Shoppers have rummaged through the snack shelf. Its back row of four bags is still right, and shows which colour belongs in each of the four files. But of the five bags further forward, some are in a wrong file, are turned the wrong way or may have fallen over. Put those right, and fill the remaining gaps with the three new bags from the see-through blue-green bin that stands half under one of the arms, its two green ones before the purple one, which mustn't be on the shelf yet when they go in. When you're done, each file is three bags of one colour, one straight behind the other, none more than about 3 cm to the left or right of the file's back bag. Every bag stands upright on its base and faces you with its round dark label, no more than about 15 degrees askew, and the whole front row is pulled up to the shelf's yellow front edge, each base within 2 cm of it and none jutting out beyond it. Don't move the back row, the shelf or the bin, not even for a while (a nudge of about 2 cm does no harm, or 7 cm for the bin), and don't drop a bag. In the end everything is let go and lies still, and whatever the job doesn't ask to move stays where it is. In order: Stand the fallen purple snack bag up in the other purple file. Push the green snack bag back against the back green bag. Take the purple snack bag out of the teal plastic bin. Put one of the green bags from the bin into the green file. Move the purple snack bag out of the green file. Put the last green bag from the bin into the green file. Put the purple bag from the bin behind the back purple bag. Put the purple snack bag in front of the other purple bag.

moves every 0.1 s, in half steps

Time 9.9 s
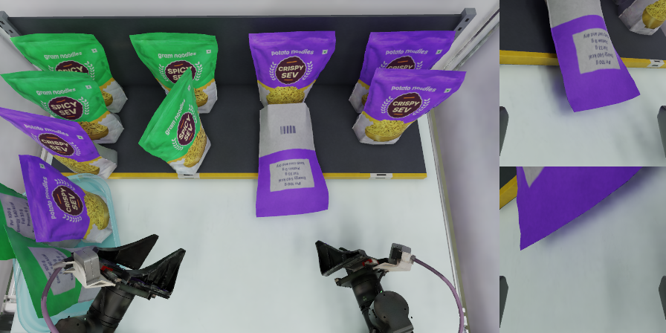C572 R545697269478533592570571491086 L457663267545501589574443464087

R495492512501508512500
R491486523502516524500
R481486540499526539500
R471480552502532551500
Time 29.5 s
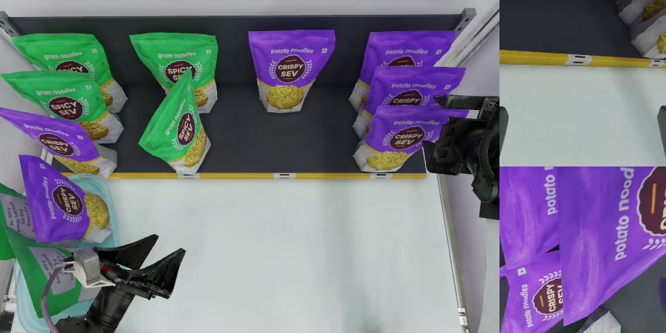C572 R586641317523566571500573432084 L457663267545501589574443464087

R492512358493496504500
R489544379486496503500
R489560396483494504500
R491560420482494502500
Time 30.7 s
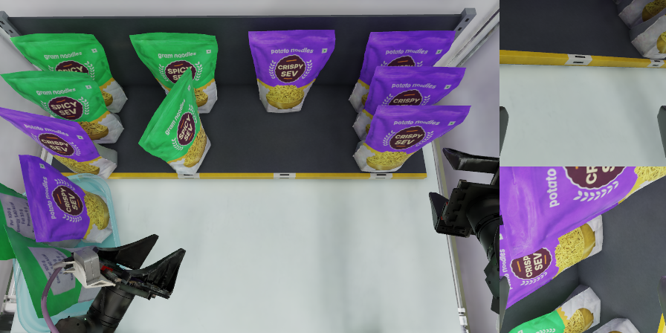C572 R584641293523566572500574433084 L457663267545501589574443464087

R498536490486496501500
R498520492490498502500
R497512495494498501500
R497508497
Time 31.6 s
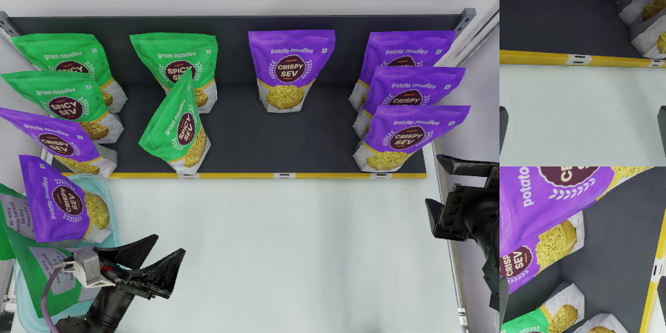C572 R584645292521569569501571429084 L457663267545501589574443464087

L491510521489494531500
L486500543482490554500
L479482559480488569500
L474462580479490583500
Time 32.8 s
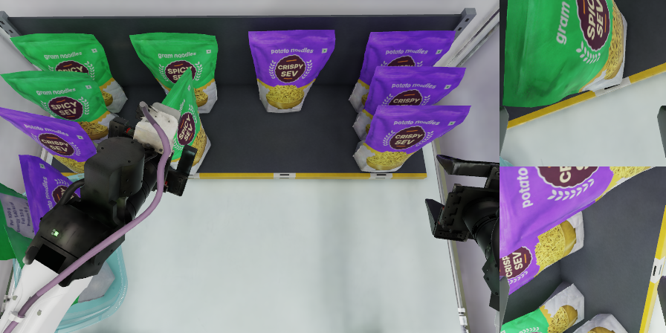C572 R584645292521569569500570429084 L457645310515556581591524467087

L476488563487510546500
L481490548490508535500
L483488541494506528500
L486488528497504521500
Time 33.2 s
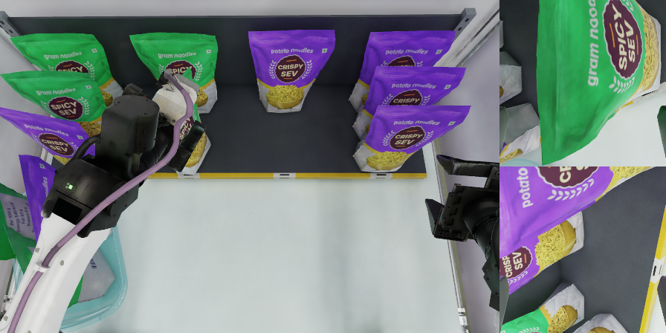C572 R584645292521569569500570429084 L457644320510561578585536461087

L487486524499500515500
L486488510500498510500
L484490502502498508500
L485492497501496506500
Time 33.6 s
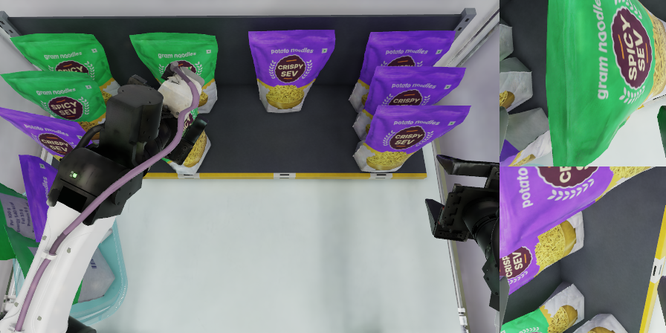C572 R584645292521569569500570429084 L457643322509562578583538459087

L485490497
L485490497
L487490497
L489490497
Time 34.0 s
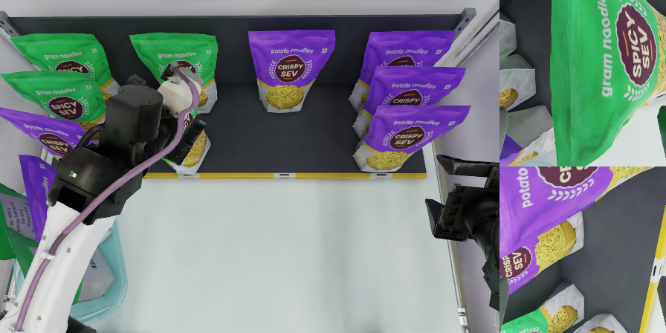C572 R584645292521569569500570429084 L456643322508562578583540460087

L491490498
L496490499
L498490499
L500492498
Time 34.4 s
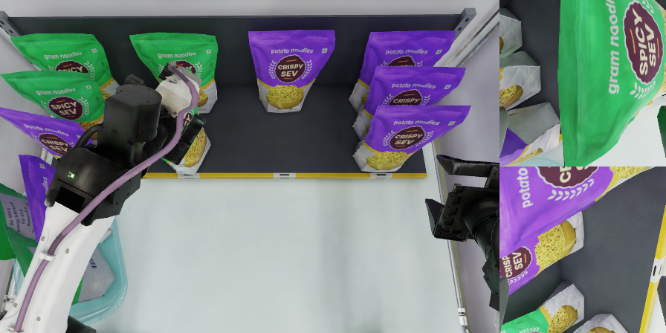C572 R584645292521569569500570429084 L455643322506562578583541461087

L500496498
L500496498
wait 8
L498512509496502493500
L496530517490502486500
L494548528486502477500
L498564533483504471500
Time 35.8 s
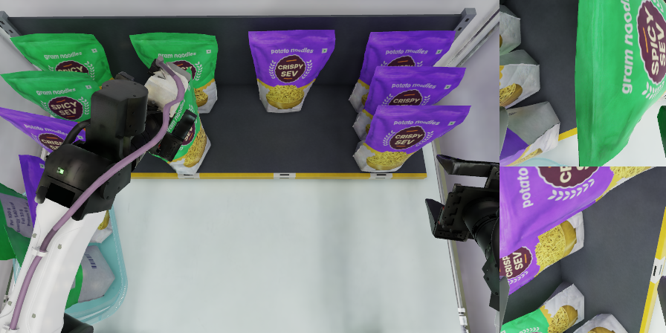C572 R584645292521569569500570429084 L451643324508563577585536462087

L508570533481504472500
L518574531482504476500
L533570525481504482500
L542572519480502486500
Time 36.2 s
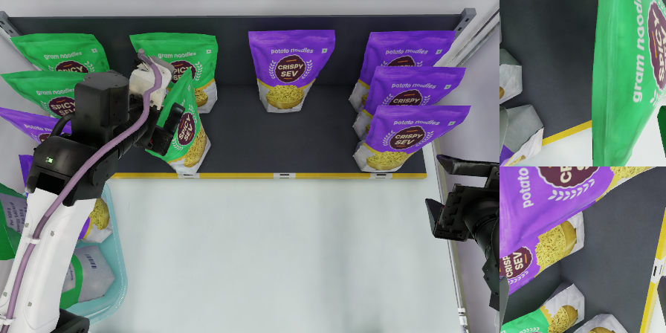C572 R584645292521569569500570429084 L449648326513566574588526461087

L554576512474502494500
L564576503471500499500
L566566494472500503500
L562566483472498505500
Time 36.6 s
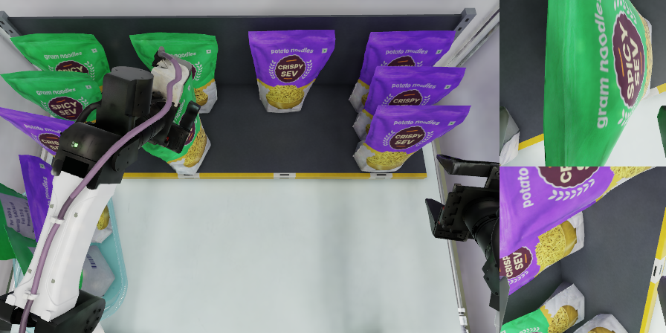C572 R584645292521569569500570429084 L456653328514571569588522459087

L548556478477496506500
L542544478483494504500
L531538484486496503500
L524534490490496502500
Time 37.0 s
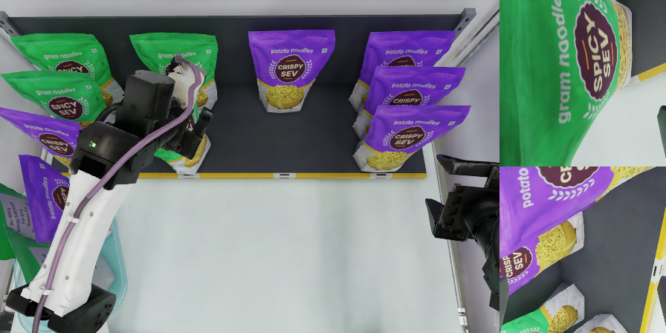C572 R584645292521569569500570429084 L460655325513574566588522458087

L518536498490498502500
L516536498490498500500
L518536498490500500500
L518536498490500500500
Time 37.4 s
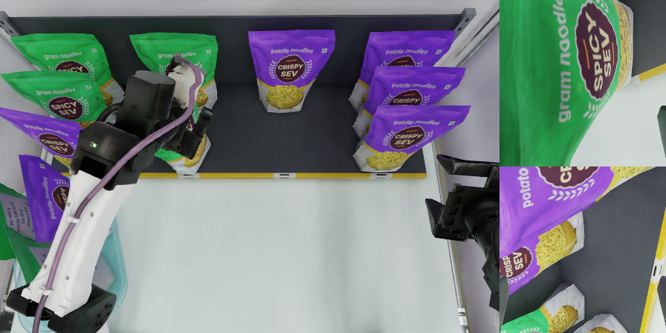C572 R584645292521569569500570429084 L460655325512574566589522459087

L518534498490500500500
L516532498490500502500
L512522497494502501500
L505504497
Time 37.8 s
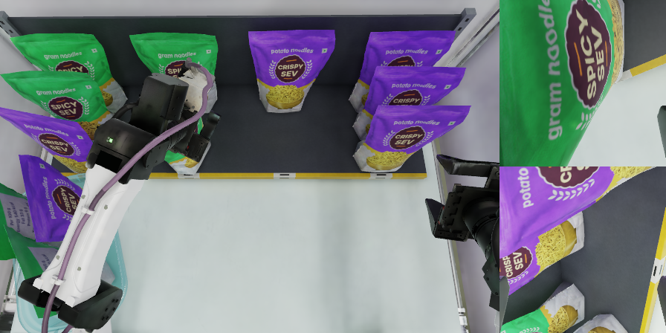C572 R584645292521569569500570429084 L462661325511578562589521458087

L500488498
L498488499
L498488499
L498488499
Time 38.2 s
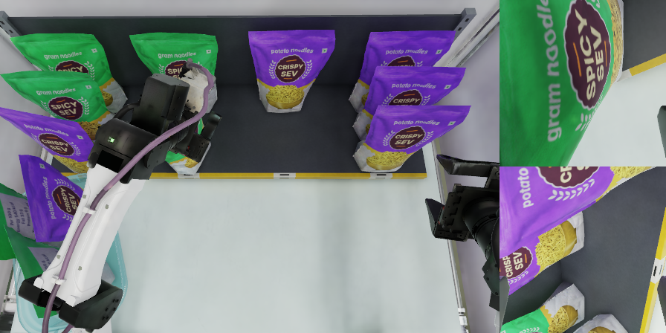C572 R584645292521569569500570429084 L462662325510578561588521458087

L498486499
L498482500
L498482500
L498484500
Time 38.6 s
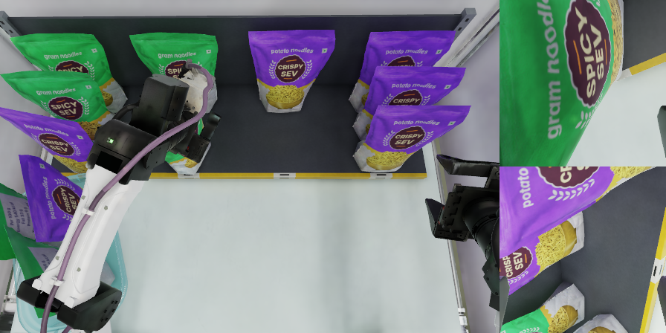C572 R584645292521569569500570429084 L462661325510578561588521458087

L499488502
L499492502
hold
hold
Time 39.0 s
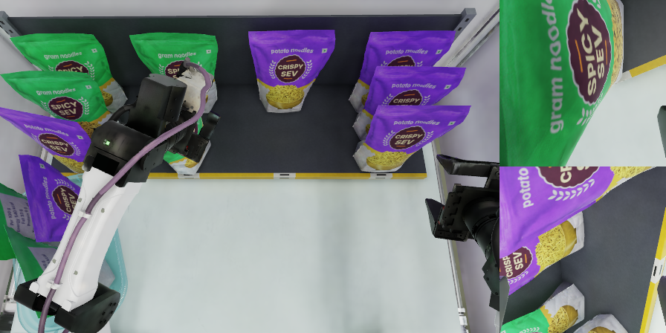C572 R584645292521569569500570429084 L462659325511577563589521459087

hold
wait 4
L502500501500498500460
L506496501500498500460
L510494498498498500460
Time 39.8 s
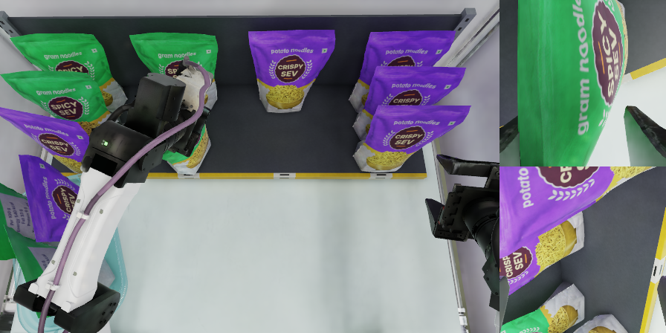C572 R584645292521569569500570429084 L462657325512576564589521459046

L513498495496500501460
L515516492492500502460
L516536490487500505473
L509544494486498510488
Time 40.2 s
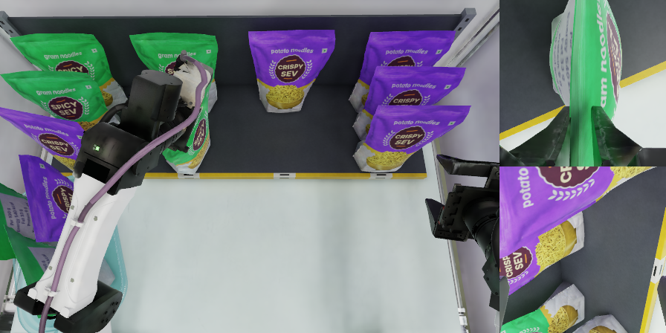C572 R584645292521569569500570429084 L465652324517573566589518458011

L498542499486496512490
L492542500488494511490
L490542500488494511491
L489528498492494510491
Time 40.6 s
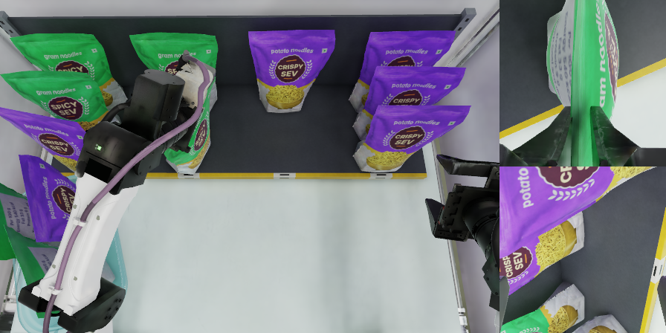C572 R584645292521569569500570429084 L466652324517573566589518458010

L488516495496494509491
L487500489500494508491
L484486485504494507491
L483480481506494507491
L481474480508494506491
L481474482506494507491
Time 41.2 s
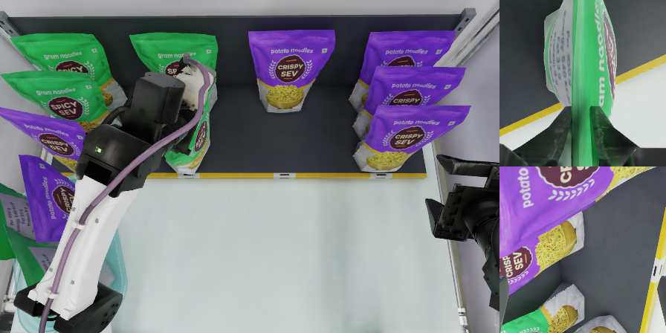C572 R584645292521569569500570429084 L466652323517574566589517457010

L480474486508494506491
L482474492507494504491
L484474492507494504491
L484474492507494504491
L484474492507494504491
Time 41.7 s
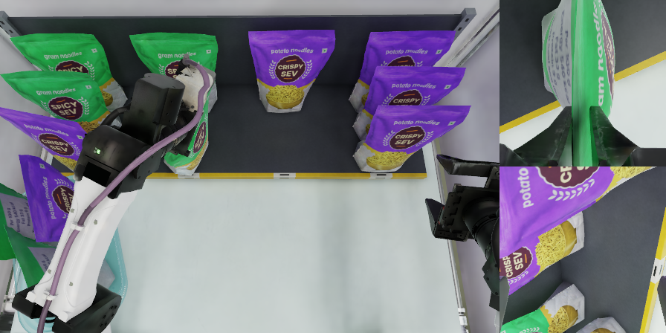C572 R584645292521569569500570429084 L466652322516574565589518457010

L484474492507494504491
L486474493509494504491
L493476498508496500491
L503476505510500498491
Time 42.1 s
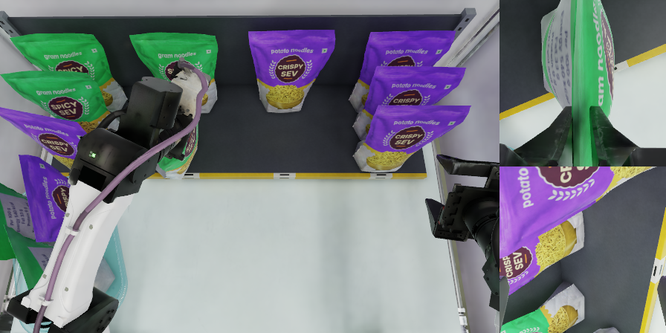C572 R584645292521569569500570429084 L462652320511575565589521460010

L511478510509502494491
L515484511509502494491
L515484511509502494491
L513486511509502494491
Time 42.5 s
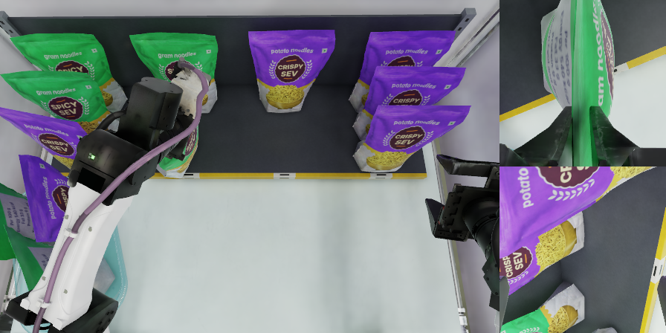C572 R584645292521569569500570429084 L463651320511574566589522460010

L509486510507502494491
L504490507
L500496502
hold
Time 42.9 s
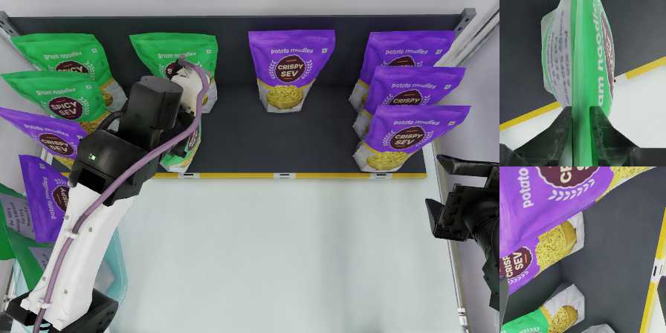C572 R584645292521569569500570429084 L464650321512572568589522461010

hold
hold
hold
hold
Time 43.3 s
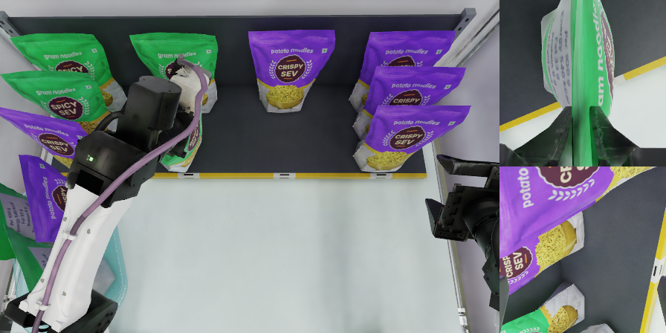C572 R584645292521569569500570429084 L464649321513572569589521460010

L499504502
L499504502
L498504500
L498504500
L504500499501512504491
L507494496504524507491
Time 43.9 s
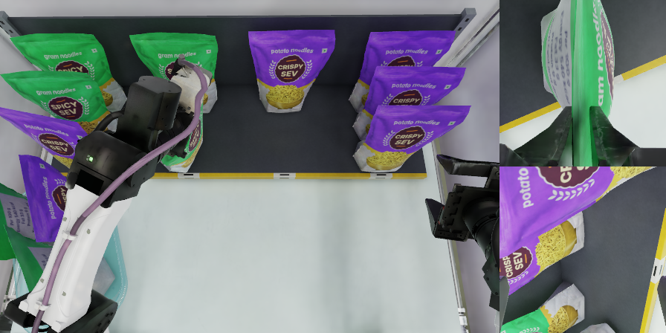C572 R584645292521569569500570429084 L464649321515572568588521458010

L508490490507536511491
L504486485507544513491
L502482483509550512491
L499480486511554512491
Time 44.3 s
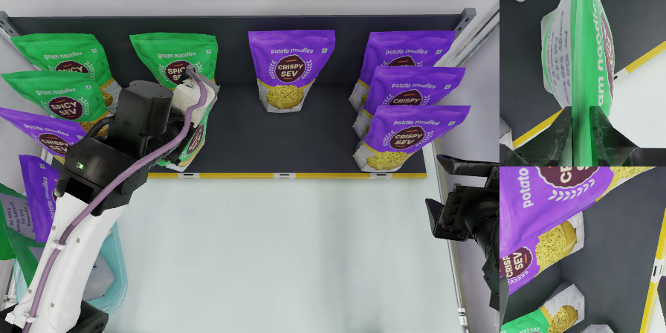C572 R584645292521569569500570429084 L465647318525571566578526443010

L497484488513560513491
L497490488513564513491
L499492488516570515491
L499490488520576514491
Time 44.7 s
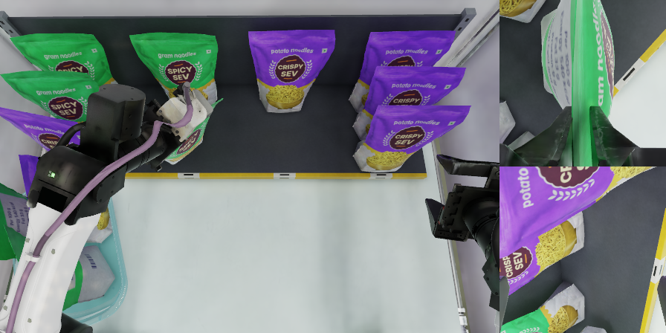C572 R584645292521569569500570429084 L462645315537570561559533426010

L497490486526582512491
L494488485530586511491
L490496486533586508491
L491502488534586506491
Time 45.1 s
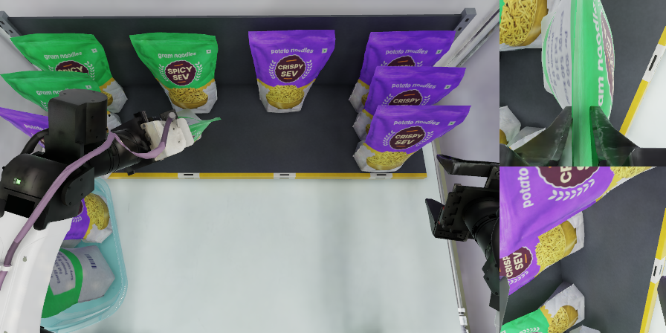C572 R584645292521569569500570429084 L456645312552568552530543415010

L490518492530576505491
L491528496526566504491
L496532499521554501491
L498532499516546498491
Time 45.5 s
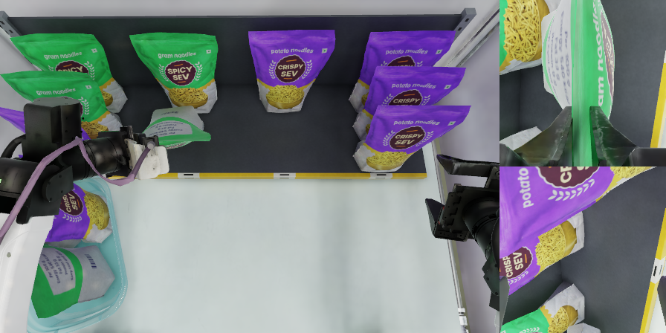C572 R584645292521569569500570429084 L449650312559567544508550414010

L501524498511534495491
L503516497509526494491
L514506497508522492491
L521498495506520490491
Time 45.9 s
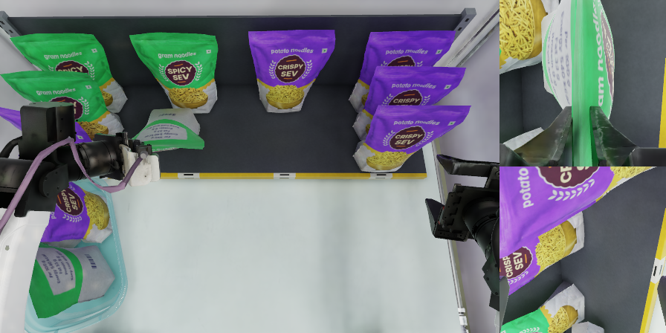C572 R584645292521569569500570429084 L446654312560568542501552415010

L526494496505518488491
L528494495505516488491
L526494496503514487491
L526494496503514487491
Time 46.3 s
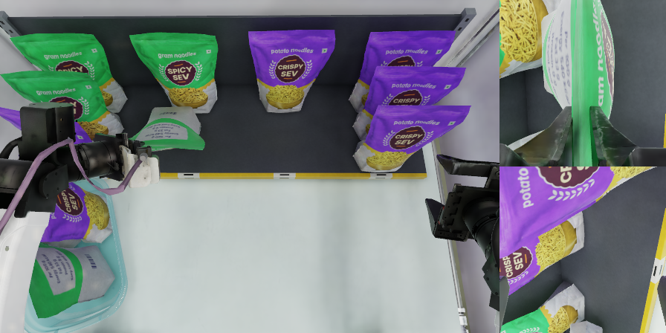C572 R584645292521569569500570429084 L446653312561567542500553415010

L524494496502514489491
L521496495502512489491
L516500496500508492491
L510502498499504494491
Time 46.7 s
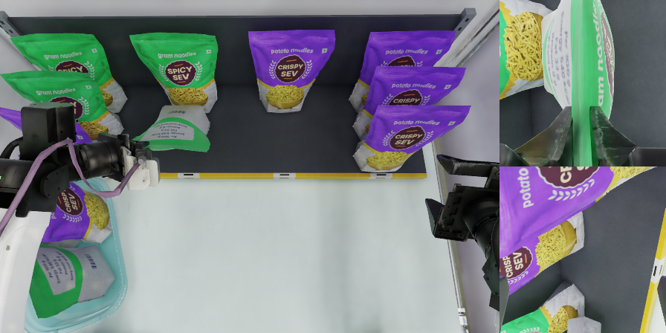C572 R584645292521569569500570429084 L449653312566564540498555416010

L504500499
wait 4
L498512507496498501491
L499522515494500501491
L498530519492500500491
L499538523490500500491
